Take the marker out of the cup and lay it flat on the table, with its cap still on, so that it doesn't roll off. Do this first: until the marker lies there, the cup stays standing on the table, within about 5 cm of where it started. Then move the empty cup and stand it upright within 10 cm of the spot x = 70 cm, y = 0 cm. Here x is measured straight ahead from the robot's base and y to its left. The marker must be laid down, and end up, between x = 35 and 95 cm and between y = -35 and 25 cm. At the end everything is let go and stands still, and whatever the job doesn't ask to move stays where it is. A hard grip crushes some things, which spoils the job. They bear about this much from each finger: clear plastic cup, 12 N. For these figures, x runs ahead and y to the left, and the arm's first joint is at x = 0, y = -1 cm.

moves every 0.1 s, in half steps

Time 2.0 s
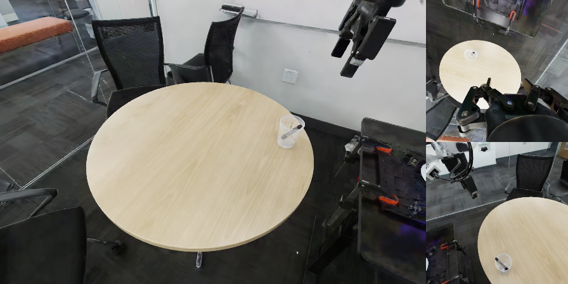C545 R566551353489599501479499402088e686458324

R505520514500484500500
R509540529502468499500
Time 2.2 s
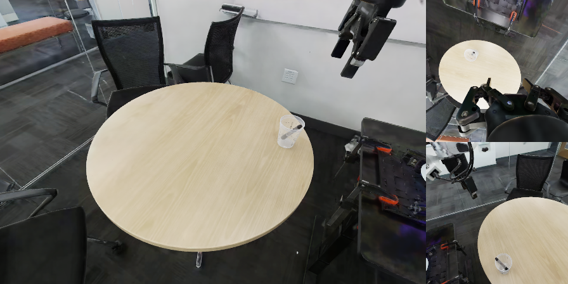C545 R566552354489599501482499402088e686458324

R513558542502454499500
R515568551502448499500
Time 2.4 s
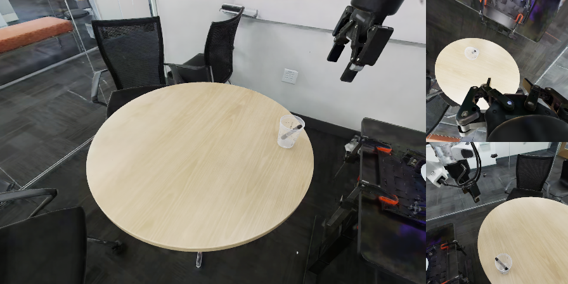C545 R568556357490600499493499400088e685457325

R515570551503444500500
R512570550503442500500
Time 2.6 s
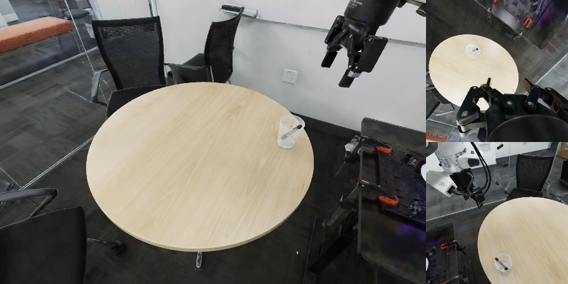C545 R569562361491600498506499400088e683457327

R513568548503442500500
R510566547503442500500
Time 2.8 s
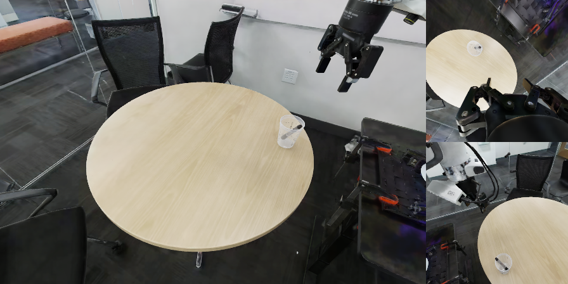C545 R571567364491600497520499402088e681456330

R511566549503442500500
R510566550504442499500
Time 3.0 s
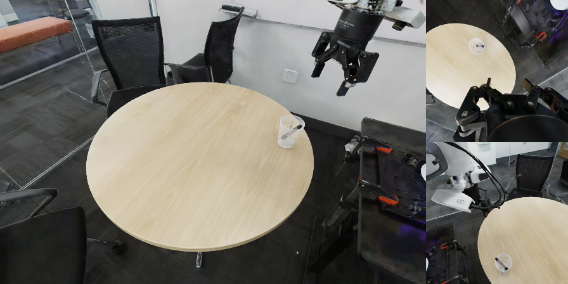C545 R572571368492600496534499406088e678455332

R510568550506442500500
R510568550506442500500
